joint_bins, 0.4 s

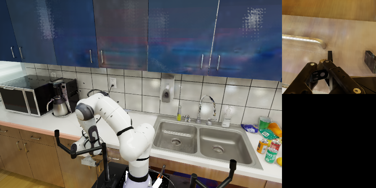R joints 79 52 -11 -115 -76 140 143, 329 423 84, 71 -21 -67, 10 98 -20, 59. Camera -700 -216 1102, 89 26 -37, 28 -96 0

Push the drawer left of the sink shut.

132 119 127 120 128 126 128 174
